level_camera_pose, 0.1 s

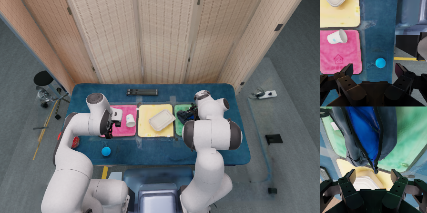R 225 1149 612, -53 83 15, 14 27 -95, 70. L -273 942 422, 0 100 0, 1 0 -100, 85. Camera 1251, 1 85 53, 100 -1 0
R556787403447583515514527405070 L432735356500600500501500400085

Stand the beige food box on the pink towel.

R558778402447584515515526405070
